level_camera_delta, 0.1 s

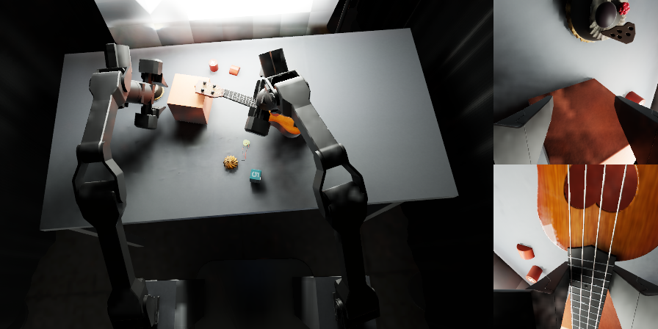R 8 786 468, -37 85 39, -27 30 -91, 27. L -258 797 498, 32 85 42, 15 -48 86, 56. Camera 866, -2 94 34, 100 2 0

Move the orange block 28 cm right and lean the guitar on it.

R507478489501493497473 L502500499500500500501
